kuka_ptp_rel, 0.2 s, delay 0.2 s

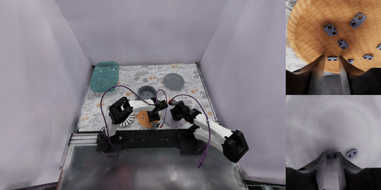R joints 33 49 21 -31 0 2, 153 -201 29, 42 28 -87, 53 -85 -2, 20. L joints -66 115 80 -55 0 105, 188 -21 18, -1 2 -100, -17 98 2, 26. Camera -179 38 941, 51 1 -86, -2 -100 -2

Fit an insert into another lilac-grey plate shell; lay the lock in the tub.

R: PTP_REL {A1 -0.03, A2 -0.05, A3 -0.15, A4 0.25, A5 -0.12, A6 -0.01}
R: GRIP(0.0)
L: PTP_REL {A1 0.01, A2 0.08, A3 -0.12, A4 0.17, A5 0.03, A6 0.11}
L: GRIP(0.0)
